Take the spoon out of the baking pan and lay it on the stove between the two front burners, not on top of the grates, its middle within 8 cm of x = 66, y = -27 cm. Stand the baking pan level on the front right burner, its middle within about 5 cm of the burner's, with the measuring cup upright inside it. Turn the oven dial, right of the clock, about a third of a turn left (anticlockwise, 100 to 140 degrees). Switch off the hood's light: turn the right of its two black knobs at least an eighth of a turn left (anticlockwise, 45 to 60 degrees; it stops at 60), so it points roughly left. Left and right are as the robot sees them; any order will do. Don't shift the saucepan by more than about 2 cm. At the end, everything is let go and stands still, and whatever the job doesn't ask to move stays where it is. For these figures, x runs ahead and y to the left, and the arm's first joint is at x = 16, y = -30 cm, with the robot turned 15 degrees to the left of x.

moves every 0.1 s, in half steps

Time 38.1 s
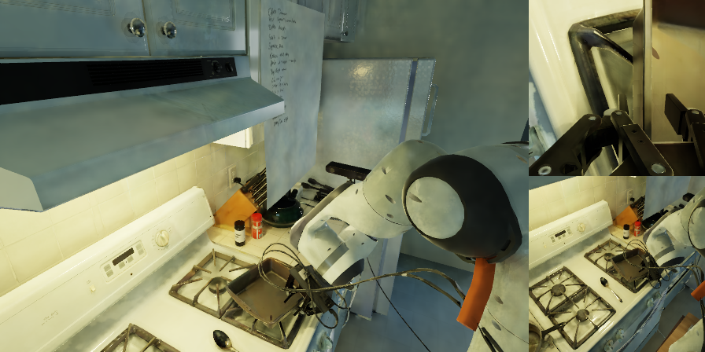C523 R521680413450586512438456565044e569540328

R528440496499502497500
R542416498498502495500
R551416513497508486500
R551426524493514480500
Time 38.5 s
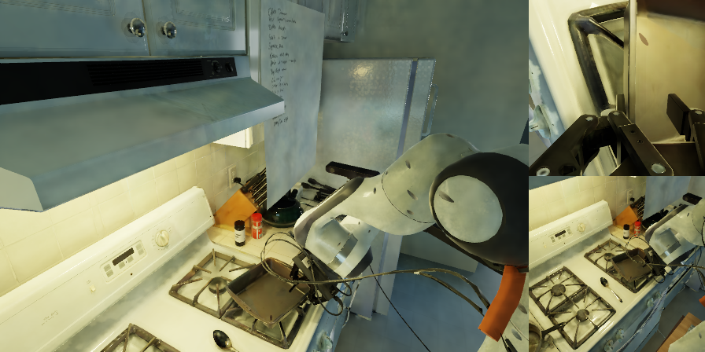C523 R526671416456589513437459566046e574538322

R546450539491520470500
R543474553490524463500
R539488566489526459500
R537496576488528456500
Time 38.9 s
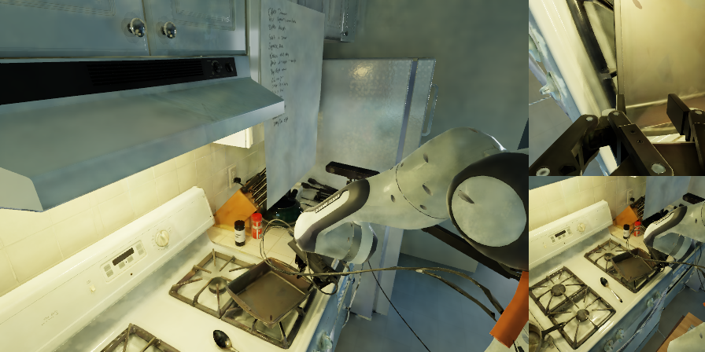C523 R532664422474595516438471573046e576538319

R539504584487530453500
R541508587485530453500
R546510591486530451500
R547510594486530451500
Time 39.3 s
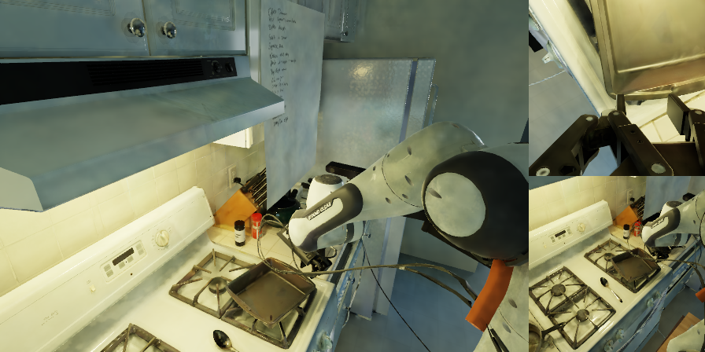C523 R536662433497599515444486582046e573540326

R552514602488530451500
R554516608492530453500
R548518592492524462500
R550522593497522466500
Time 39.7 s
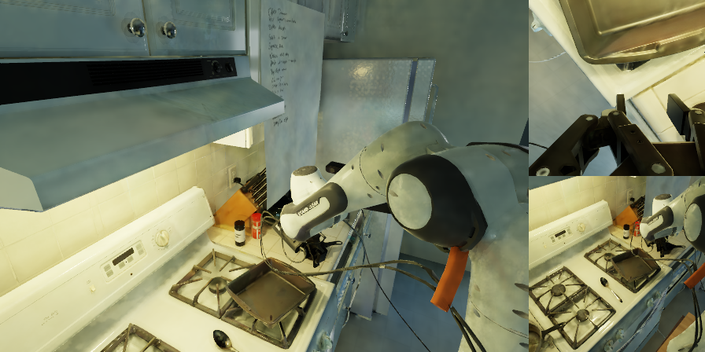C523 R541662443514598512452496588046e568543335

R551524595499520467500
R556522599501522466500
R545520578499516471500
R546520580501516472500
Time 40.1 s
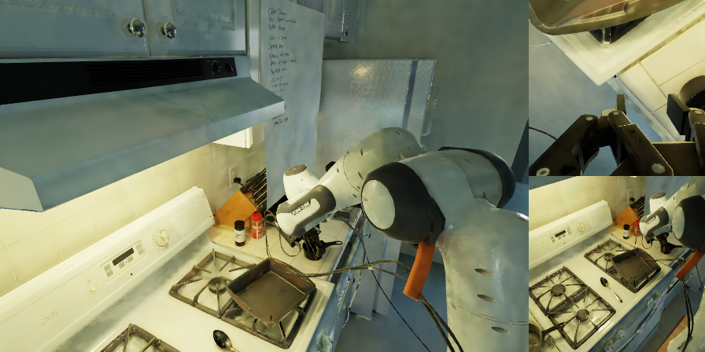C523 R545664455525596513460498591046e563549344

R549520584502518470500
R555518595503520467500
R547516578501516472500
R548518583502516470500
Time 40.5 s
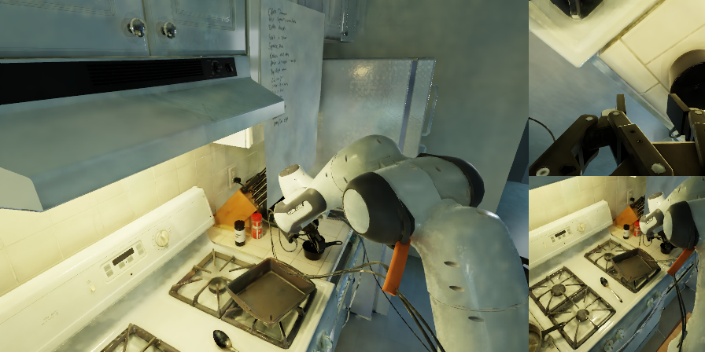C523 R550666467535593513467499594046e558556353

R550518586502516468500
R555518595503518467500
R547516578502516470500
R544516575503516471500
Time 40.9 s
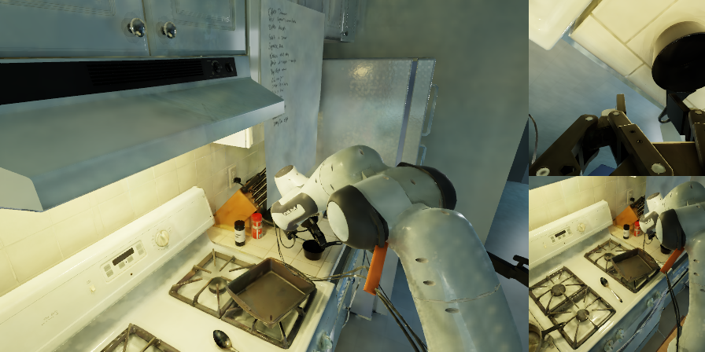C523 R555668477544589513473500596046e554564361

R542514570503514473500
R542510565503514473500
R538508559502512475500
R535508552501512477500
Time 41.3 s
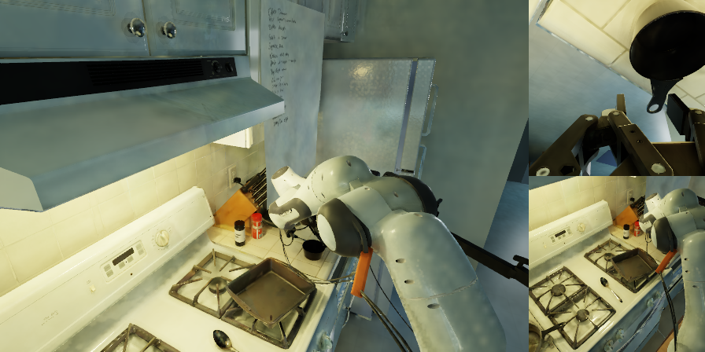C523 R558670485550585512478499597046e552572366

R532508542500510478500
R531506535500508480500
R529506529499508482500
R530504528499508482500
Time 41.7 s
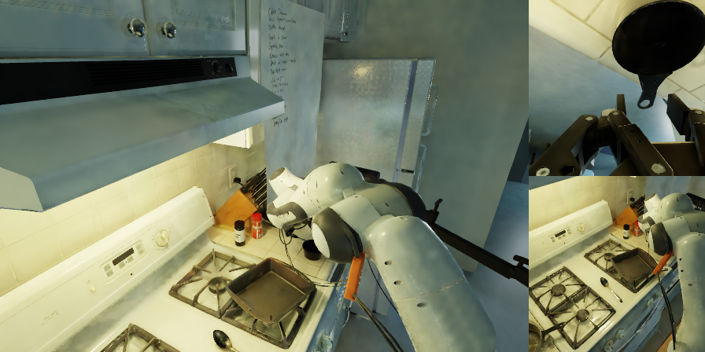C523 R560670489554583512480499598046e550578369

R530504526498508484500
R530506526500508485500
R528506521500508485500
R527506513499506487500
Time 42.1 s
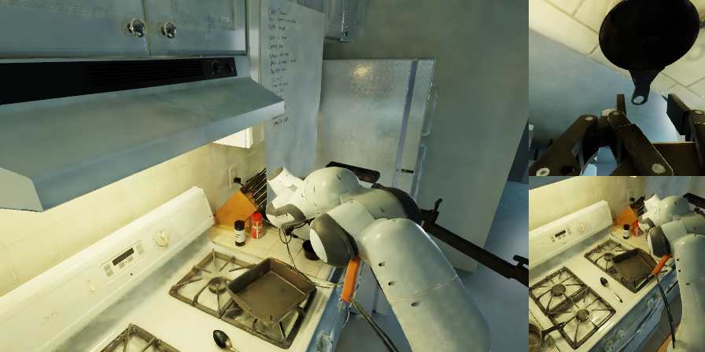C523 R561670492556582512481498598046e550581371

R523504507497506488500
R522502505497504488500
R523502503496504490500
R523502503498504490500
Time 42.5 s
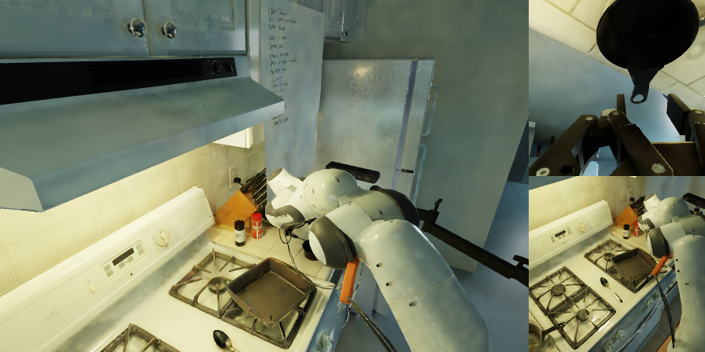C523 R562671492558581511482499598046e550583372

R518504503498504490500
R512502503499502493500
R506502502
hold
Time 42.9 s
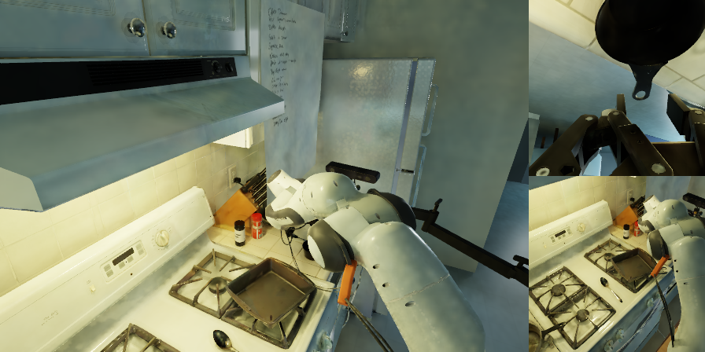C523 R564671493561579510483501599046e549586373

hold
R499496497
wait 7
R513514501
R526530505500498500500
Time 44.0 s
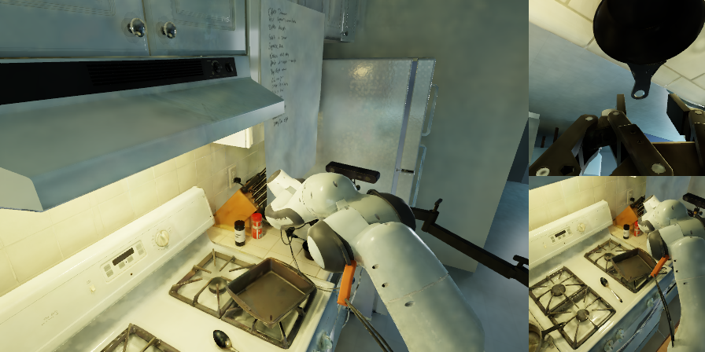C523 R564671493561578510484500599046e549586373

R540546508
R547558513501496498500
R545562521503494497500
R540560523503492497500
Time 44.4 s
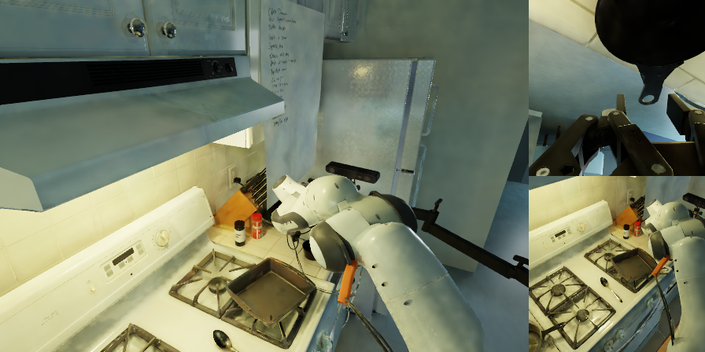C523 R571677493563578509484502599046e551588375

R532552522503492497500
R524542521503492499500
R516532518504494500500
R512526518504494502500
